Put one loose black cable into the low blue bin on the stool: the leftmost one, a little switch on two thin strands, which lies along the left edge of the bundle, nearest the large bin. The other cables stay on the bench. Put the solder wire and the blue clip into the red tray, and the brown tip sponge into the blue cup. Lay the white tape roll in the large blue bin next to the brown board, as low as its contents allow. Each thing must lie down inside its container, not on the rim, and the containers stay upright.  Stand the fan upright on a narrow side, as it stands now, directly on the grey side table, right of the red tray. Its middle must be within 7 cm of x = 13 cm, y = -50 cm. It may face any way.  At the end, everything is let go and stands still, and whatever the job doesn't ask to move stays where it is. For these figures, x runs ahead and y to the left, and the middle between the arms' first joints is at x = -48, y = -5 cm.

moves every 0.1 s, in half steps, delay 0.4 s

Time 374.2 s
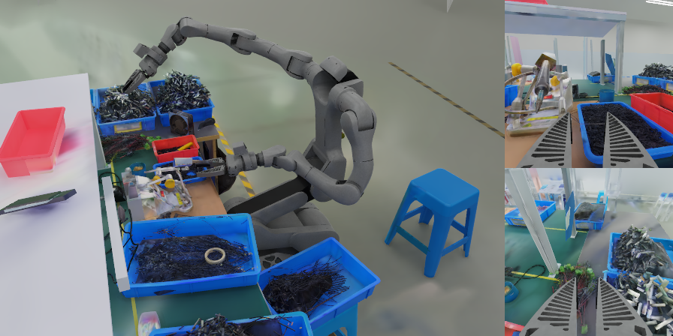C534 R360715720433564462450499587034e493680758 L447763630402509483483501599059e598764592

L488494527
L488496526499504497500
L487496525500506496500
L487496525500506496500
L487494525501506496500
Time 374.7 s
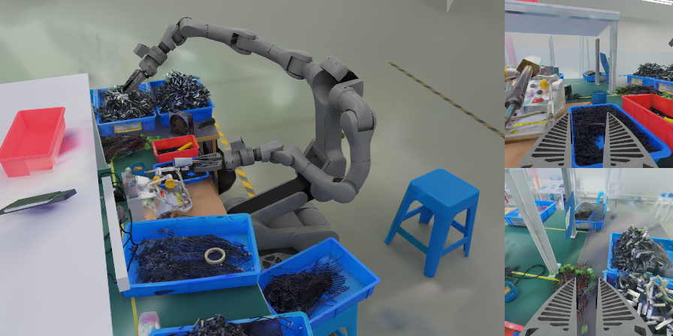C534 R360715720433564462450499587034e493680758 L444760637402511486486501599059e594766596

L487496525501506496500
L487496525500506496500
L486496527500506496500
L485496529500506496500
L486498527501506496500
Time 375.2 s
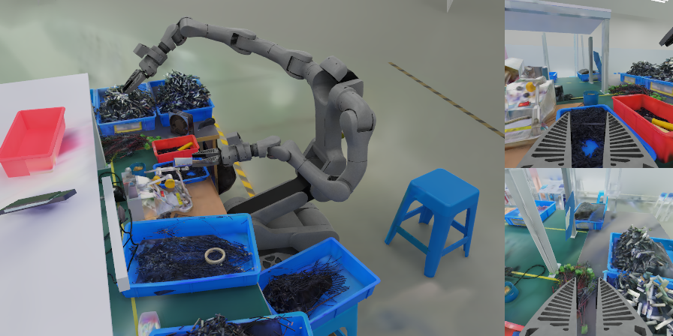C534 R360715720433564462450499587034e493680758 L441759643401513491491502600059e589765598

L486498527501508496500
L486498527500508494500
L485496524498508493500
L483494522500508496500
L483496522500508496500
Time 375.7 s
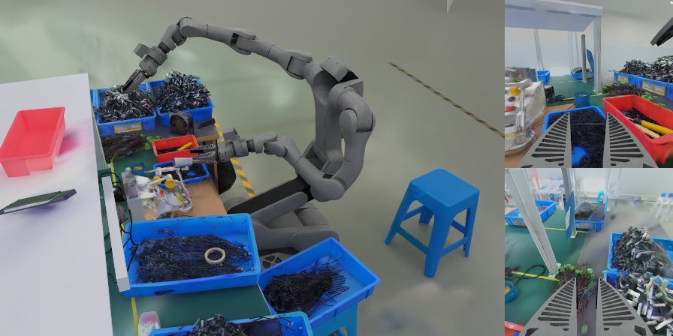C534 R360715720433564462450499587034e493680758 L438757649401516496496502600059e584765600

L483498522500508494500
L482496521500508494500
L482496521500508496500
L482498521498508493500
L482500521498510493500
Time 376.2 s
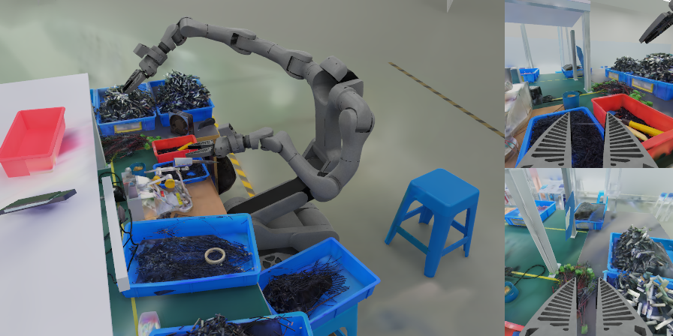C534 R360715720433564462450499587034e493680758 L435756656402521503504503600059e578763600

L481496523498510493500
L482498519498510493500
L482498521496510492500
L482500521497512490500
L479500522497512490500
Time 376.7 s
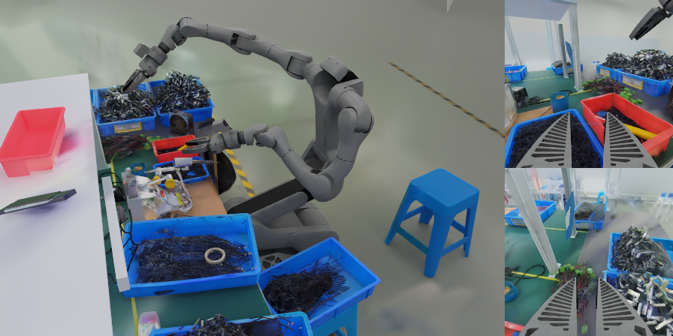C534 R360715720433564462450499587034e493680758 L430755662404526511512503599059e570760601

L480498518497512490500
L480500518497514490500
L479502518495514490500
L477504517494514487500e448448474
L479500516495514490500e450446473
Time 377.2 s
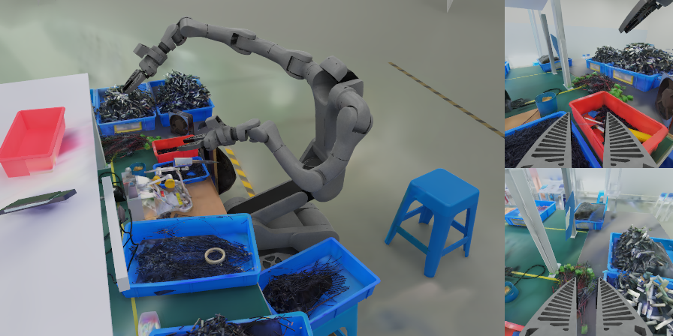C534 R360715720433564462450499587034e493680758 L426756668408533520522505597059e562755600

L476500508493514491500
L478508513492516486500
L477508515493518485500
L483500511495512492500e461438477
L482500508495512492500e462430475
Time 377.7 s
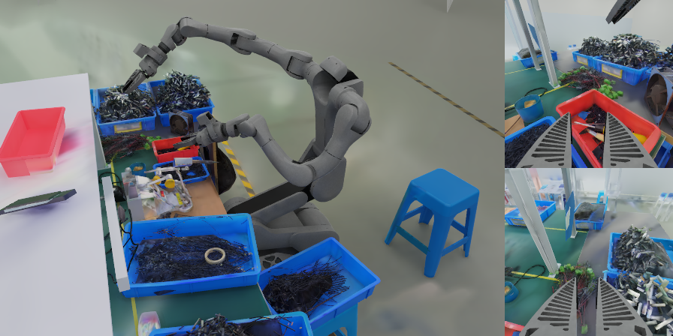C534 R360715720433564462450499587034e493680758 L422756673415543530535505593059e551744596

L475504504493514489500
L470500506493514489500
L476496506496510492500
L478498509496508494500e472434496
L479508511496510492500e471430502
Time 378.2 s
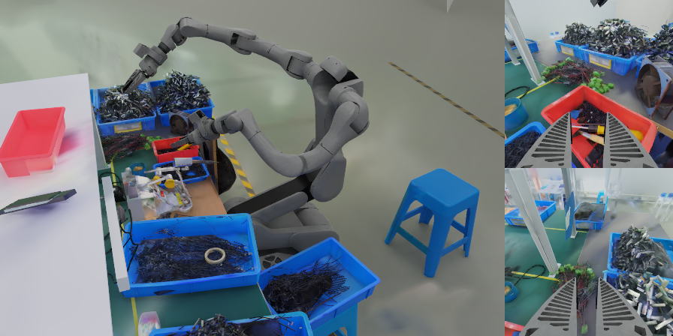C534 R360715720433564462450499587034e493680758 L418759678425554539549506587059e541730593

L473504505496510492500
L473504503496508494500
L478508507
L480514508
L486522510
